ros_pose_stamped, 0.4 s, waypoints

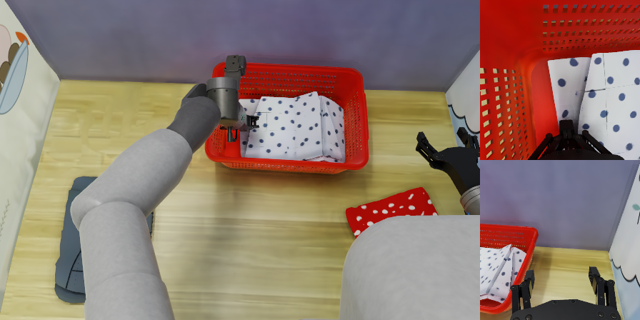R 462 -231 218, 95 14 -27, 14 -99 -2, 72. L 593 140 27, 34 -17 -92, -6 -99 16, 0. Camera 28 147 980, 45 0 -89, 0 -100 0
right_pose: {position: {x: 0.4620, y: -0.2309, z: 0.2180}, orientation: {x: -0.794, y: -0.051, z: -0.603, w: 0.051}}
right_gripper: {position: 0.0724}
left_pose: {position: {x: 0.5930, y: 0.1399, z: 0.0270}, orientation: {x: 0.981, y: -0.015, z: 0.176, w: 0.083}}
left_gripper: {position: 0.0000}

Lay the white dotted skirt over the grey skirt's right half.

left_pose: {position: {x: 0.5894, y: 0.1278, z: 0.0246}, orientation: {x: 0.981, y: -0.018, z: 0.172, w: 0.091}}
